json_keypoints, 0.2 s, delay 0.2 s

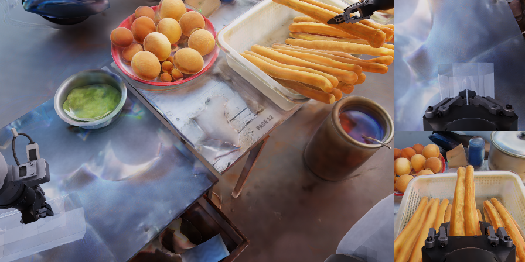R 372 -718 332, 64 -2 -77, -3 -100 0, 56. L 525 126 105, -2 -2 -100, -91 41 0, 3. Camera 135 -12 856, 37 -34 -86, -67 -74 0
{"right": {"points": [294.9, -715.5, 423.7, 372.9, -679.5, 331.6, 370.8, -755.5, 331.6]}, "left": {"points": [526.5, 128.5, 225.0, 514.2, 130.5, 105.1, 535.1, 121.1, 105.0]}}

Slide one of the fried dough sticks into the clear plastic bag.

{"right": {"points": [294.9, -658.8, 426.2, 368.3, -616.8, 333.7, 373.9, -688.9, 333.6]}, "left": {"points": [526.4, 128.6, 225.0, 515.4, 130.0, 105.1, 533.7, 121.8, 105.0]}}
